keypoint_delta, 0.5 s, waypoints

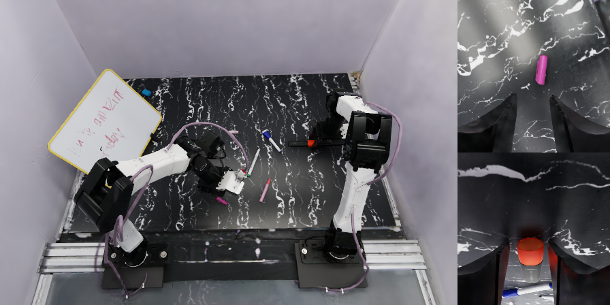R 335 957 610, 0 100 0, 1 0 -100, 44. L -32 889 384, 51 84 -18, -42 6 -90, 36. Camera 970, 0 86 51, 100 0 0

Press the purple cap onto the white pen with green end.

R469453486505497504519501514 L510527504475505486484512481
